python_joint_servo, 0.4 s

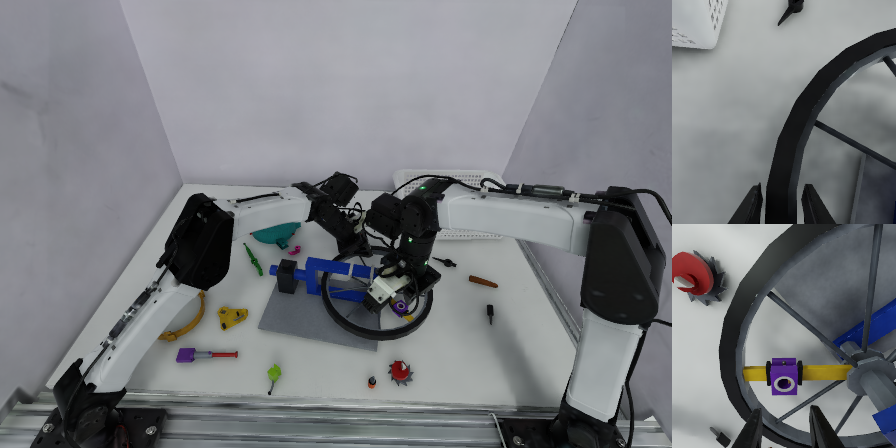R joints 49 108 89 -70 1 -80, 235 -136 115, 1 -2 -100, 77 63 0, 31. L joints -43 148 130 -38 23 31, 411 -73 67, 10 -64 -76, -99 -14 -1, 21. Camera -174 11 666, 75 0 -66, 2 -100 2
right.servo_j([0.848, 1.889, 1.546, -1.230, 0.018, -1.404])
right.gripper.move(0.031)
left.servo_j([-0.750, 2.576, 2.275, -0.669, 0.409, 0.547])
left.gripper.move(0.021)

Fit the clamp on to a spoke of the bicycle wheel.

right.servo_j([0.848, 1.889, 1.545, -1.228, 0.018, -1.404])
left.servo_j([-0.750, 2.574, 2.272, -0.670, 0.409, 0.549])
left.gripper.move(0.034)
